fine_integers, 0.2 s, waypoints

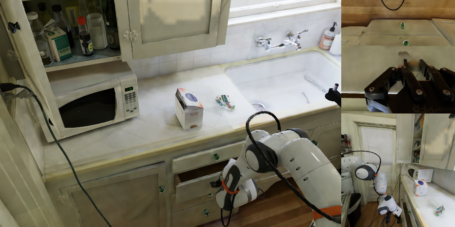R 535 -301 -270, 34 -22 -91, 54 84 0, 32. Camera 158 572 1075, 46 -58 -68, -78 -62 0
53461,-30089,-26994,7732,26204,-1623,3196

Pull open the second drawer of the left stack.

47005,-25934,-26923,8041,27292,-1274,0
